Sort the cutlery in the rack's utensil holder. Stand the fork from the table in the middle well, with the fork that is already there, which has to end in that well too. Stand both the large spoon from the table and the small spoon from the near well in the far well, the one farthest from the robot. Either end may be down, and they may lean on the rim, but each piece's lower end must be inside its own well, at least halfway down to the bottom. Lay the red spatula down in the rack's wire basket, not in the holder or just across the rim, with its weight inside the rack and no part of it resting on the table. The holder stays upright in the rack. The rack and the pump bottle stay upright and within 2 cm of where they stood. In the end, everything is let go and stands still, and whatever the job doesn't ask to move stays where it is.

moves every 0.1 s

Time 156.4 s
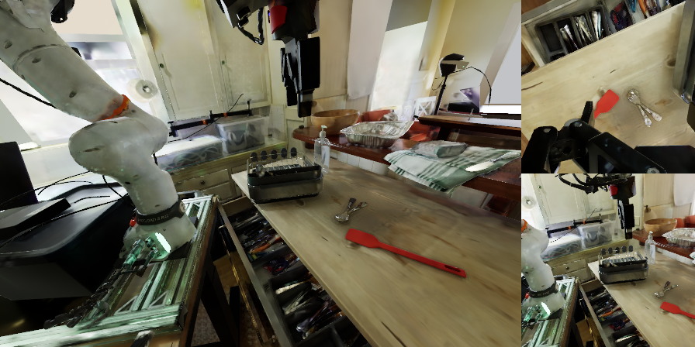C525 R516514338504599514494486599084e394440349

R495505510499500500460
R491510519499500500460
R486516530498500499460
R482518537497501498462
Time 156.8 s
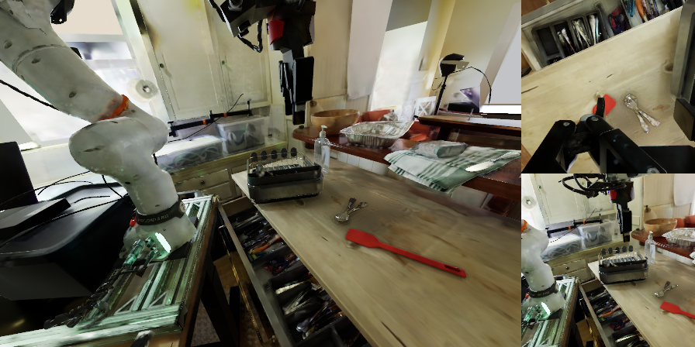C525 R514517343502599513493487599060e393440350

R480517538497501497471
R477517538497501496480
R477517538498501496489
R477518537498501496500
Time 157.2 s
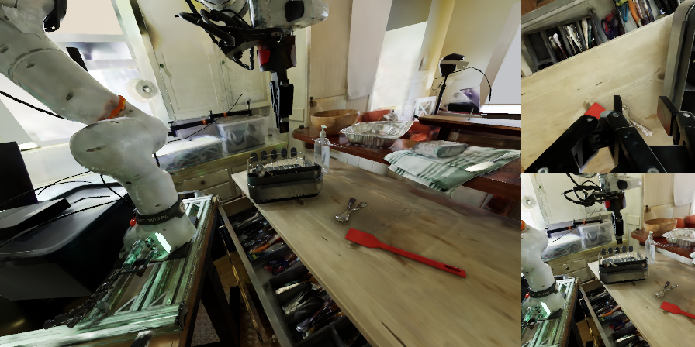C525 R509523355503600510492491599035e387442351

R477519538498502496500
R477519539498502496500
R478519539498502496500
R478519539498501496500
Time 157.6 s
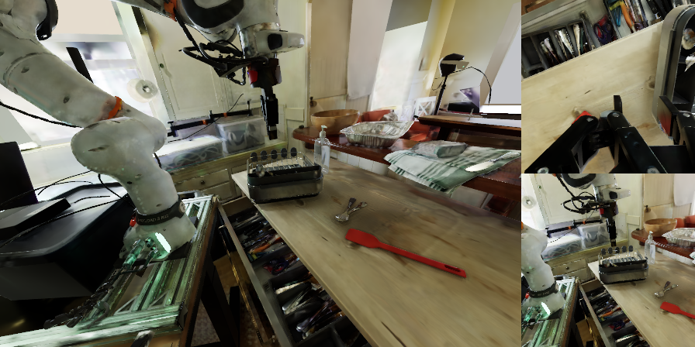C525 R503530366504600506492494600035e382444351

R478519539499501496500
R478519538499502496500
R478519538499502496500
R479519538498502497500
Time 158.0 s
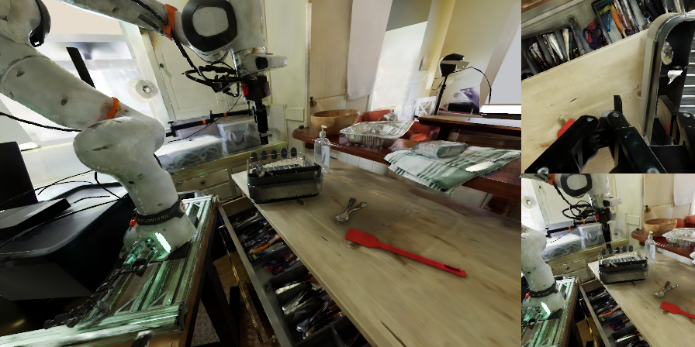C525 R497536378505600504492497600035e378446351

R479518538498502497500
R482519534499502497500
R485519528499501497500
R488517522500501497500
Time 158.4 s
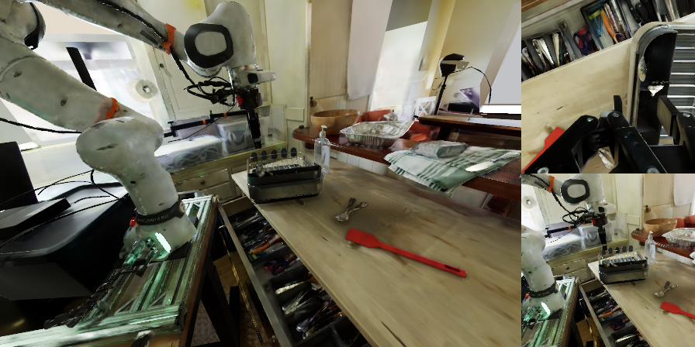C525 R492542389506600501492500600035e377447350

R491514517
R493511514
R496510510
R498510507
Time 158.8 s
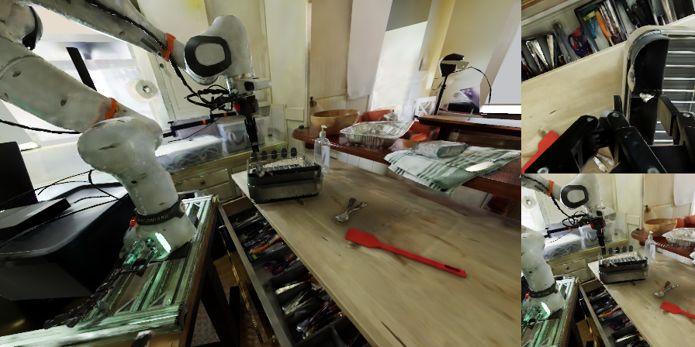C525 R490546392508600501492500600035e376447350

R499510506
R500511505500502499500
R500511506
R500511506
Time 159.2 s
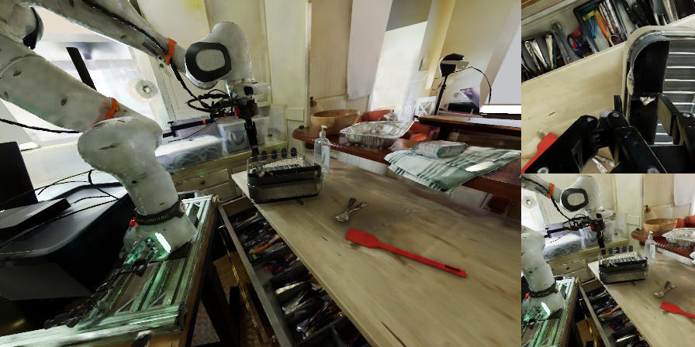C525 R489549393508600500492501600035e377446351

R500508505
R500505504
R501503504
R501501504
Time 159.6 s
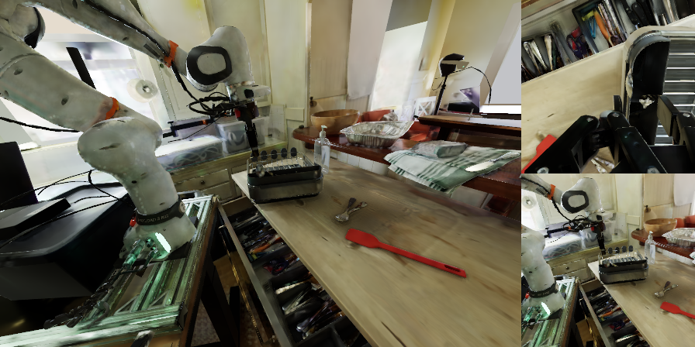C525 R490550394508600500493501600035e378446351

R500501503
hold
hold
hold
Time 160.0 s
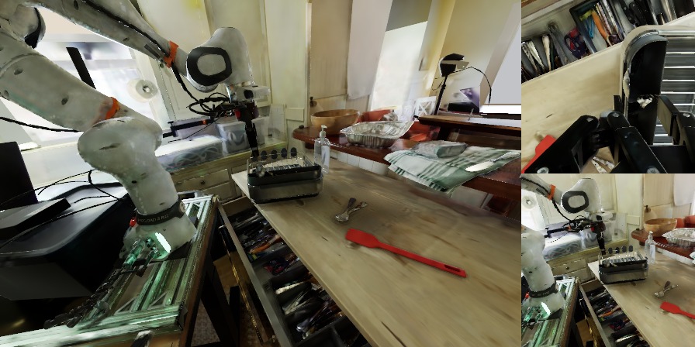C525 R489550394509600500494500600035e378446351

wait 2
R501511499
R503523498
R503537498
R504546498
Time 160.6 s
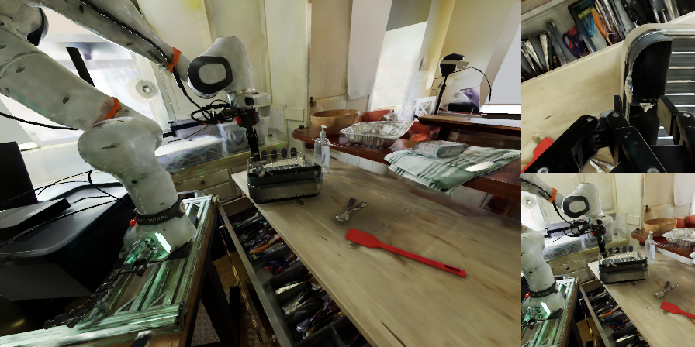C525 R490556394510599501494500600035e381444352

R503536498
R503531499
R504527499
R504518499
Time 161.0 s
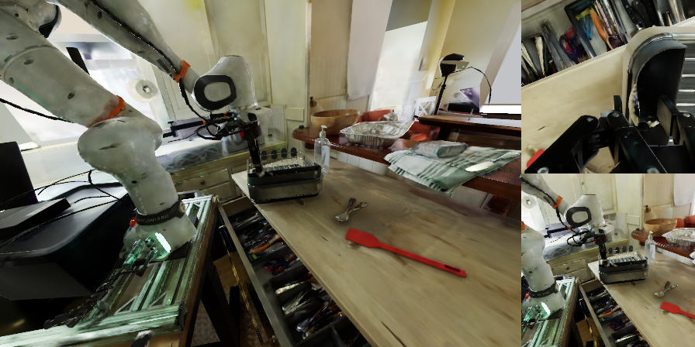C525 R490566394509600501493500600035e389441354

R503511498
R503505498500500501465
R503501497500500500465
R504499497500500500468
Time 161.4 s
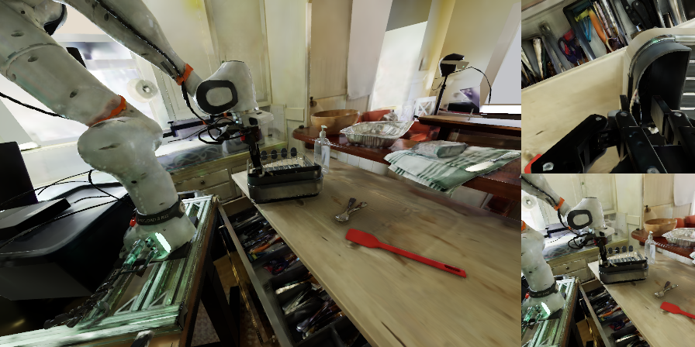C525 R490569394509600501494500600019e392440355

R503499497499500500477
R502499498499499500485
R501499499499499500493
R500500499500499500493
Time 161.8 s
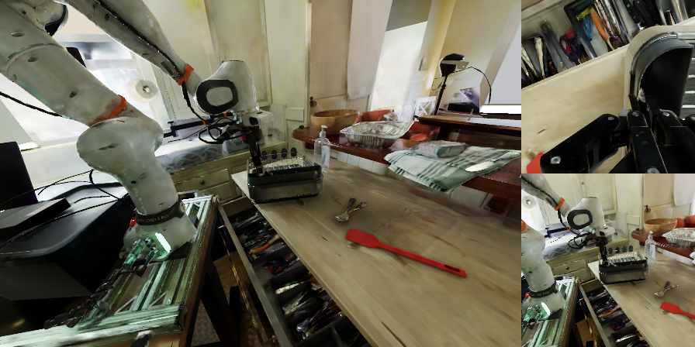C525 R491568394509600501494500600007e392440356

R500500499500499501493
R500500499
hold
hold
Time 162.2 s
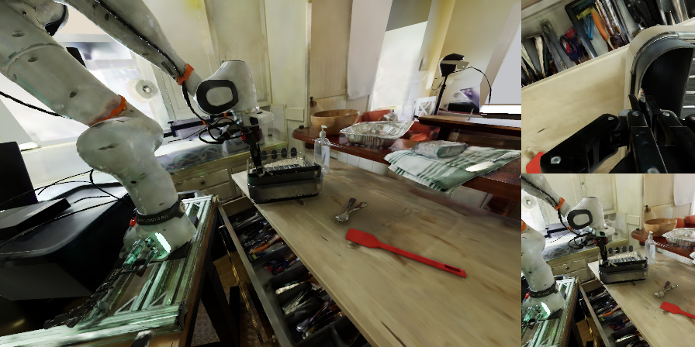C525 R491568394509600501493500600007e392440356

hold
R499488499
R498476498
R498456496
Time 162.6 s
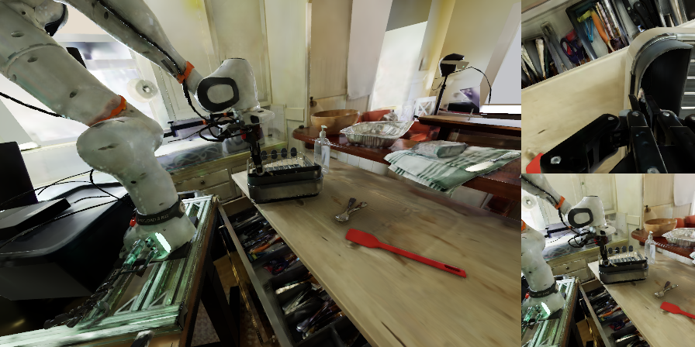C525 R491566394507600500493500600007e390441355

R497439494
R495427492
R493421491500500496493
R492420489499500496493
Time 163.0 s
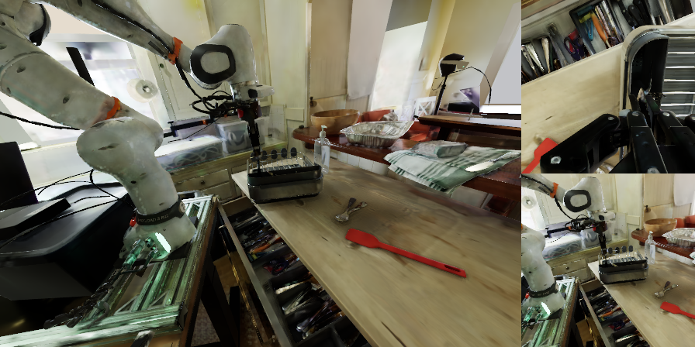C525 R491547393506600502493498600007e379445352

R492421487498500497493
R508430489497500497493
R525439492497500498493
R539461497496500500493
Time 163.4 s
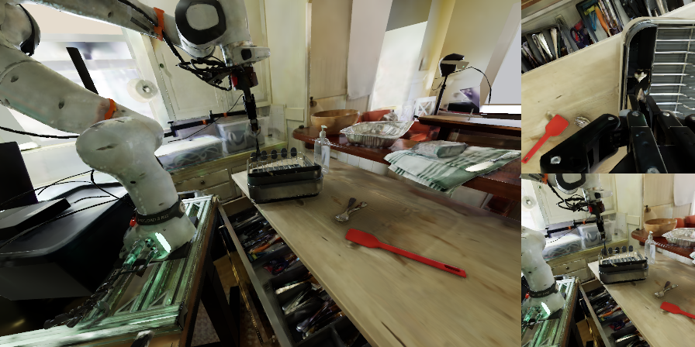C525 R493526392510600502493499600007e374448351

R548480500496500502493
R551495503495500503493
R554502505495500504493
R556502508495499502493
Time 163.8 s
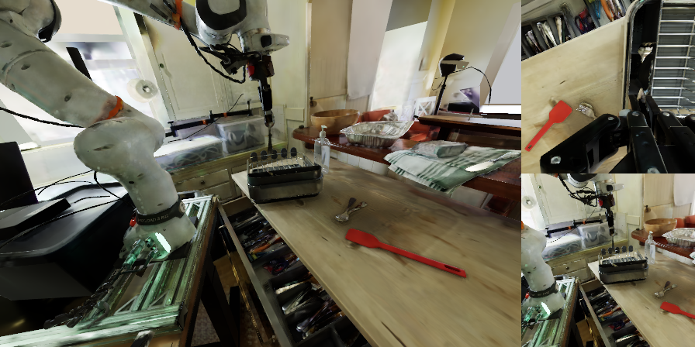C525 R505523392507600499493501600007e386442355

R557501509495499501493
R557501510495499500493
R556502511496500500493
R555503511496500500493
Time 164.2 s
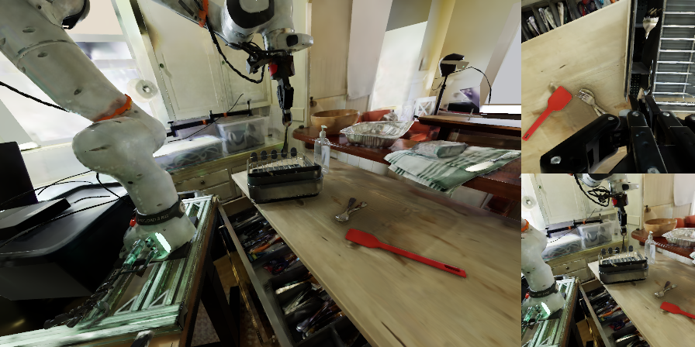C525 R520524394505600497492504600007e403438358

R546512510496500499493
R537518509496501499493
R528521508497501499493
R521518508497501498493
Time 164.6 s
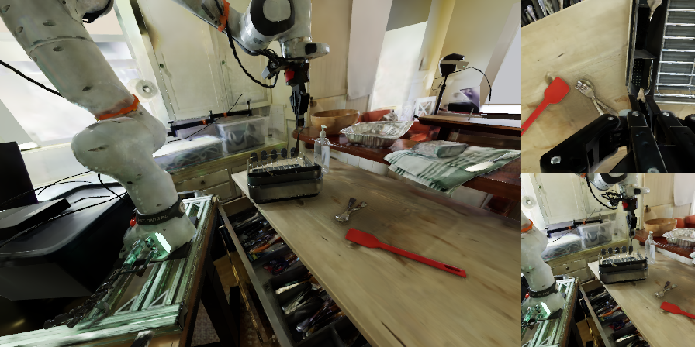C525 R530530395503600495491505599007e415437360

R517513507497502497493
R512509506497502497493
R508507505498502497493
R506506504498501497493
